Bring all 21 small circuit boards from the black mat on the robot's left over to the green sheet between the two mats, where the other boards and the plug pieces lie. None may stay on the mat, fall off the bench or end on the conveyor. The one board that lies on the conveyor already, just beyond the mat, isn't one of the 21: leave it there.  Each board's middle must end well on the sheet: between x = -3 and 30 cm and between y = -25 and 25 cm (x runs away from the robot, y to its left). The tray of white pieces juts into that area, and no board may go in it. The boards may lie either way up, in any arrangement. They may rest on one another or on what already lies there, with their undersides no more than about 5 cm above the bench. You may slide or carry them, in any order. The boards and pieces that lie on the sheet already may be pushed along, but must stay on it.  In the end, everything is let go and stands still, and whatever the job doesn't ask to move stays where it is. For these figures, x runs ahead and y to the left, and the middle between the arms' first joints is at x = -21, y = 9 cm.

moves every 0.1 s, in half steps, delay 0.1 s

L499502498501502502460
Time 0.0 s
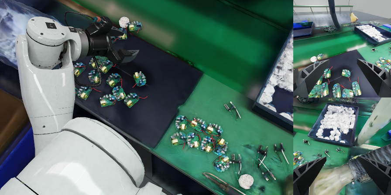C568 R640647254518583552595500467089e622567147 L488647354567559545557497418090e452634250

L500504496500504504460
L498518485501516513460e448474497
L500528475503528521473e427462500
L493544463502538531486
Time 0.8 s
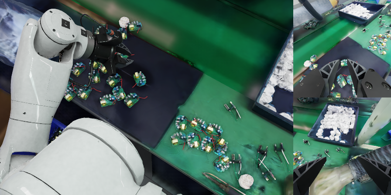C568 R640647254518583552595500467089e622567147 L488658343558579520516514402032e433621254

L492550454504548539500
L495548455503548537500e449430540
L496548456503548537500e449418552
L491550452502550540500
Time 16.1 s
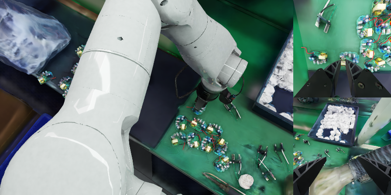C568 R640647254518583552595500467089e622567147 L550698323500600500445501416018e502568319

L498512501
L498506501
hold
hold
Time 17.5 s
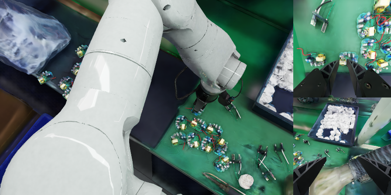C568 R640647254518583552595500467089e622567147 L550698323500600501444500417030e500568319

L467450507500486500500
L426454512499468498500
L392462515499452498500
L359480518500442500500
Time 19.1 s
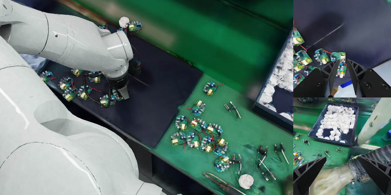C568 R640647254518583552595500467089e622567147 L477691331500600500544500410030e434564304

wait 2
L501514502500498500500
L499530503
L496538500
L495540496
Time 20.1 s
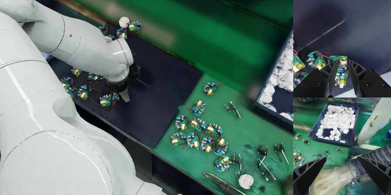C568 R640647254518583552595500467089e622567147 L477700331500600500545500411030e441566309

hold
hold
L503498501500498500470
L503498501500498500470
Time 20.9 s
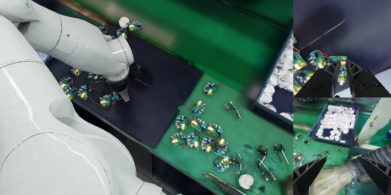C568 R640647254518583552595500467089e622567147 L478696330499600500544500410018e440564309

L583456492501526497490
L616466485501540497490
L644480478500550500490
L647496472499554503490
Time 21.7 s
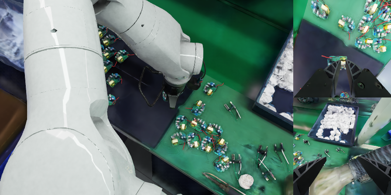C568 R640647254518583552595500467089e622567147 L529689323500600499482500402018e479561320

L651508474502552499490e652506485
L645514476503552501490
L613526480501540502490
L582536483500528500490
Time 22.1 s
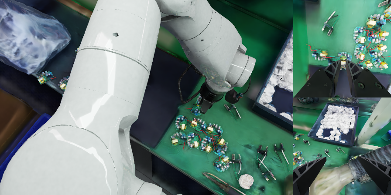C568 R640647254518583552595500467089e622567147 L557691318500600500450500413018e504563318

L537540493500514500490
L511540496
L497532499
L499524498
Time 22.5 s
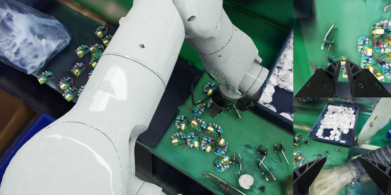C568 R640647254518583552595500467089e622567147 L562698317500600500445500417018e512569315

L498512501
L498504501
hold
hold
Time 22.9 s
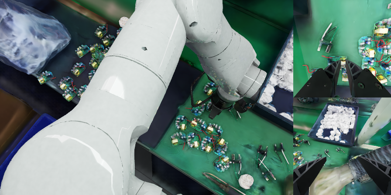C568 R640647254518583552595500467089e622567147 L562700317500600500445500417018e513571314

L499500503500500500514
L499498503500500500513
L500488500501500502511
L500478500
L485462502500502500500
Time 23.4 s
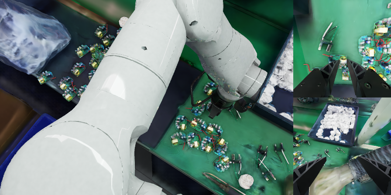C568 R640647254518583552595500467089e622567147 L562698317499600500444500417030e511568315

L470450503499506498500
L425454510502514499500
L390464512500522500500
L360480512498526501500
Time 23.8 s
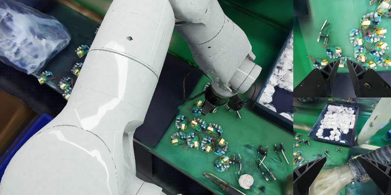C568 R640647254518583552595500467089e622567147 L548690317500600500435500424030e503559317

L353490516500526500500
L347496513501526502500
L348496512501526502500
L350496511500526500500
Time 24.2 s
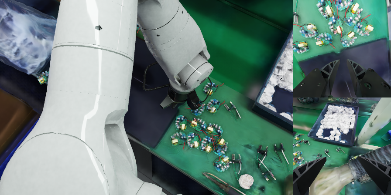C568 R640647254518583552595500467089e622567147 L518689320500600500420500440030e487550319

L350496511500526500500
L350498511500526500500
L350498511500526500500
L349500509501526502500
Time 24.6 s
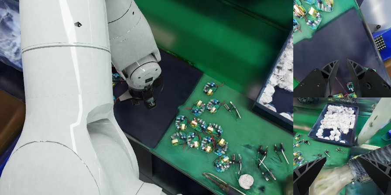C568 R640647254518583552595500467089e622567147 L488689322501600500409501459030e475545317

L351502508501526502500
L376506508499522503500
L397506508499516503500
L443506505500508500500e477508499
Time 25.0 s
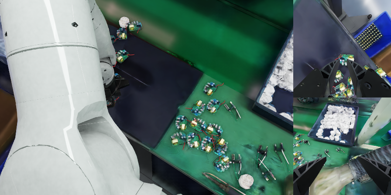C568 R640647254518583552595500467089e622567147 L464690324500600500403501475030e469544316

L471506498
L495504498
hold
hold
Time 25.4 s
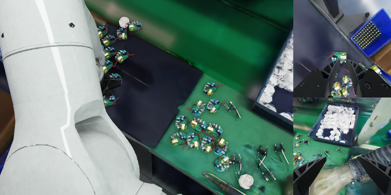C568 R640647254518583552595500467089e622567147 L460691324500600500403500476030e466546316

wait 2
L499516498
L499530498
L501538497
L499540498
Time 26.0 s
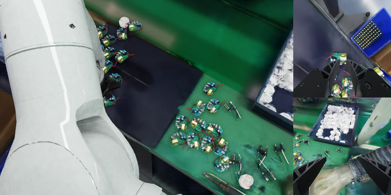C568 R640647254518583552595500467089e622567147 L460695324500600500403501476030e466549317

L499528498
L499516498
L500506500
hold
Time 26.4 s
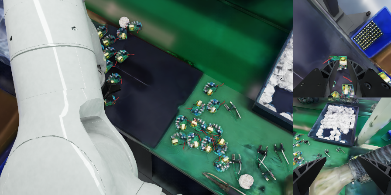C568 R640647254518583552595500467089e622567147 L460699324500600500403500476030e465553318

hold
hold
L501500502500500500470
L501498502500500500470
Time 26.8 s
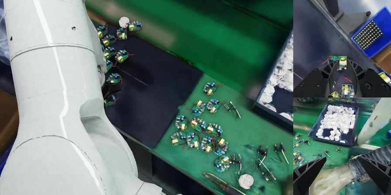C568 R640647254518583552595500467089e622567147 L460699324500600500403500476019e465553318

L502488499500500500482
L502478499500500500482
L514464492500496500482
L528452484500494500490
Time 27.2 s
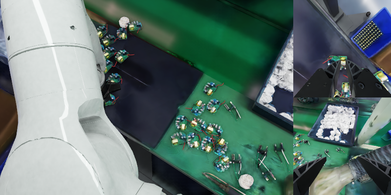C568 R640647254518583552595500467089e622567147 L461696323500600500403500474019e466550317

L564456464500486500490
L593466445502478499490
L622480427501474497490
L627492419499472498490
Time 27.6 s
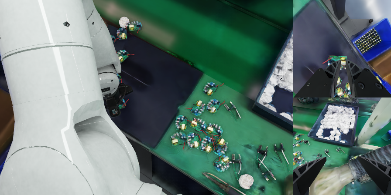C568 R640647254518583552595500467089e622567147 L477689313499600501409500459019e468545316

L630498413496472498490
L627500408496472498490
L626502406496472498490
L625502404496472498490
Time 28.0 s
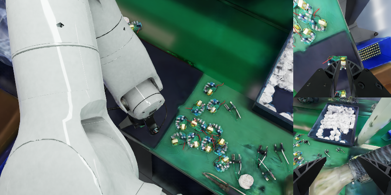C568 R640647254518583552595500467089e622567147 L502689298499600502421501439019e472554319

L625502404496472498490
L626504401495472498490
L621512404495474498490e588594501
L617518406496474498490e600592490
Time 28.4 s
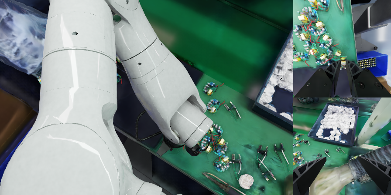C568 R640647254518583552595500467089e622567147 L527689281500600501437501423019e483571321

L589528427497482499490
L564536443497488499490
L530540472498494501490e562522483
L511538482e557496486
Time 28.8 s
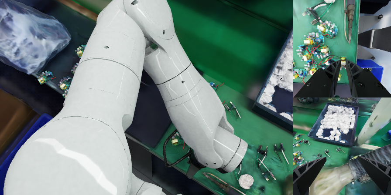C568 R640647254518583552595500467089e622567147 L541695270500600499446499416019e496583319

L499528503
L501520502
L502510499e524488493
L499504498e520486495
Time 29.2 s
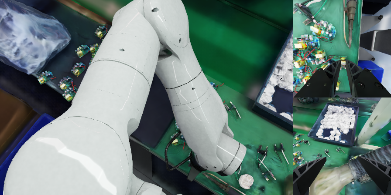C568 R640647254518583552595500467089e622567147 L541700269500600499446499416019e502582317

L500500504
hold
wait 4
L502500499500500500514
L500498500500500500513
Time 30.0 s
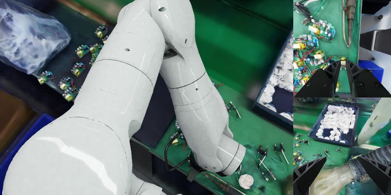C568 R640647254518583552595500467089e622567147 L541700270500600500445500417020e505580317

L500488500500500500511e521472497
L500478500e526458497
L489462518
L476452527
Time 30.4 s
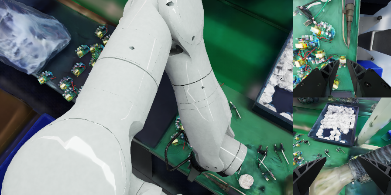C568 R640647254518583552595500467089e622567147 L540696270500600500445499417030e505574317

L447458560502504499500
L420466586e431410516
L398480608503502501500e421410510
L394490617503506501500
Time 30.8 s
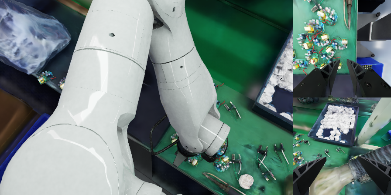C568 R640647254518583552595500467089e622567147 L523690287501600499440500420030e492559320

L388496619503504501500
L388496619503502501500
L390496618503502501500
L390496618504504502500
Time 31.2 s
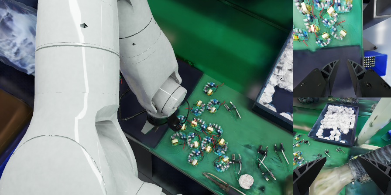C568 R640647254518583552595500467089e622567147 L504689306501600499437499422030e480549319

L388498619504504502500
L388498619503504501500
L386500615
L387504612503502501500
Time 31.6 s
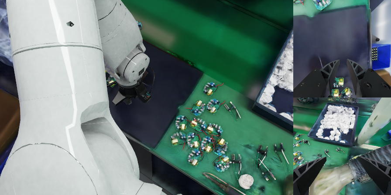C568 R640647254518583552595500467089e622567147 L482689329501600499434500425030e471546317

L405506593503504501500
L421510572
L455510539
L477508516
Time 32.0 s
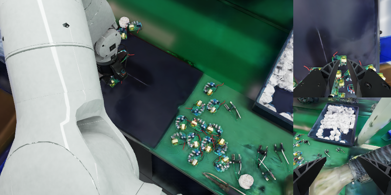C568 R640647254518583552595500467089e622567147 L467690344500600500432501426030e467548317

L494504501
hold
hold
hold
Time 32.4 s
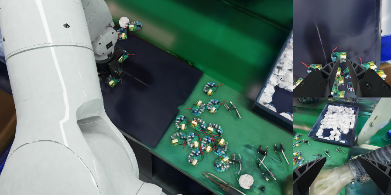C568 R640647254518583552595500467089e622567147 L466691344500600500432500426030e466550318

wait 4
L502516499
L502532499
L500540496
L498540497
L498528497
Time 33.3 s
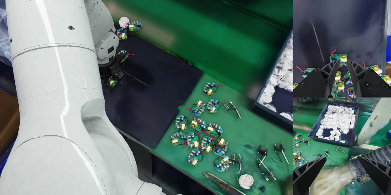C568 R640647254518583552595500467089e622567147 L467697344501600500432500426030e467554319

L497516499
L498506501
hold
hold
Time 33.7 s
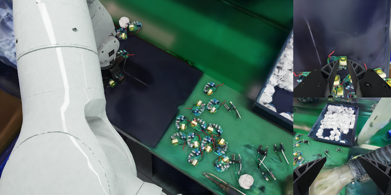C568 R640647254518583552595500467089e622567147 L467699344500600500432500426030e467557319

hold
L500500500500500500470
L500498500500500500470
L500488500500500500482
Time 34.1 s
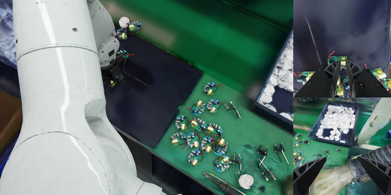C568 R640647254518583552595500467089e622567147 L467699344500600500432500426019e467556319

L500478500500500500482
L513464495501500502482
L531454489
L577456477500498500490
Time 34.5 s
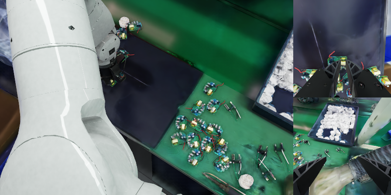C568 R640647254518583552595500467089e622567147 L469693342500600500433500426019e468552318

L608464467502496499490
L636480453501498497490
L642492447499498498490
L647498442497498499490
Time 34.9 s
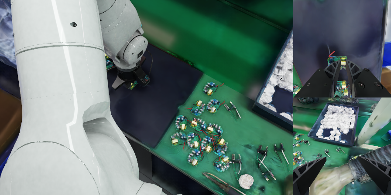C568 R640647254518583552595500467089e622567147 L493689335500600501437501423019e477547318

L643500440497498499490
L643500440497498499490
L643502440497498499490
L641502441500498500490
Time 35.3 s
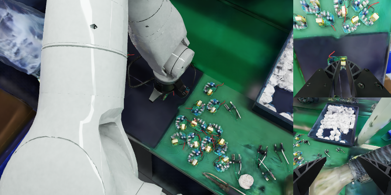C568 R640647254518583552595500467089e622567147 L525689323500600501441500420019e493550318

L641502441500498500490
L646502441499498498490e578538488
L644504442499498498490e581542482
L638510440497498499490
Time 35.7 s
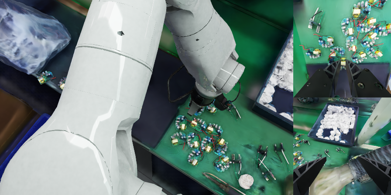C568 R640647254518583552595500467089e622567147 L550688314500600501443501418019e506556316

L637516441497498499490
L605528454
L575538462500500500490
L534542479
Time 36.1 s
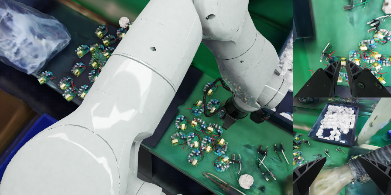C568 R640647254518583552595500467089e622567147 L571693306500600501445501416018e520565310

L514540485
L500532496
L498524497
L501512497
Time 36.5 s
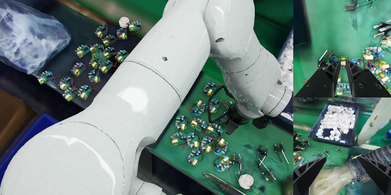C568 R640647254518583552595500467089e622567147 L573699304500600500445500416018e523571308

L501504497
hold
hold
L502500499500500500514
L502500499500500500513
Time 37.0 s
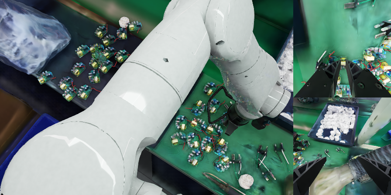C568 R640647254518583552595500467089e622567147 L573700304500600500445500416020e524571308

L500490500500500500511
L500478500
L485462511500502500500
L472450520
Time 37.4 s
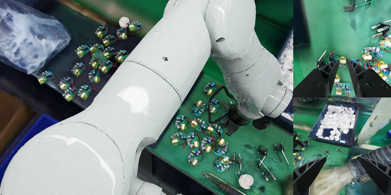C568 R640647254518583552595500467089e622567147 L572696303500600500444500417030e521567309

L433454547502508499500
L399464566502512499500
L370480583501512502500
L365490586500512500500
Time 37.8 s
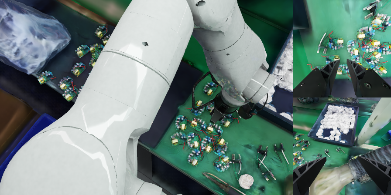C568 R640647254518583552595500467089e622567147 L555690314501600500437500423030e510558314

L358496587501512502500
L356496583501512502500
L359496584500514500500
L359498584501512502500
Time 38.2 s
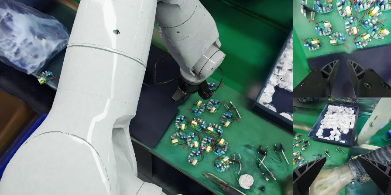C568 R640647254518583552595500467089e622567147 L527689330501600500428500431030e495552318

L359498584501512502500
L359496584501512502500
L357498585501512502500
L357498585503512501500
